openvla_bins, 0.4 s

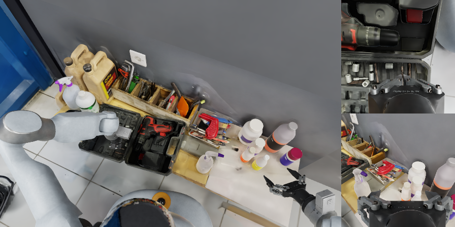R 414 233 919, -25 -37 89, 95 -25 16, 102. L -269 181 1231, -2 49 87, -25 84 -47, 4. Camera 1209, 1 -48 -88

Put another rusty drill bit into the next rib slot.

128 128 128 128 128 128 255 129 133 138 129 128 128 0
